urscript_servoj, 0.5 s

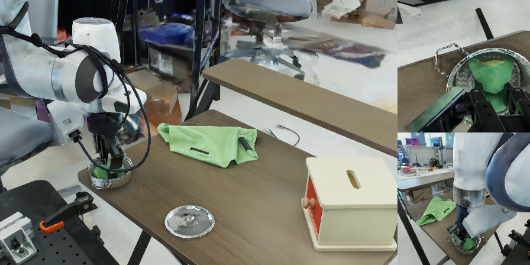R joints 27 36 2 -128 -9 164 44, 451 268 15, 0 0 -100, 11 99 0, 27. Camera 97 -582 649, 49 71 -51, 82 -57 0
servoj([0.4792, 0.6331, 0.0297, -2.2292, -0.1493, 2.8631, 0.7644])
rq_move(177)

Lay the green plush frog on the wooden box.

servoj([0.4787, 0.6313, 0.0286, -2.2363, -0.1639, 2.8741, 0.7889])
rq_move(255)
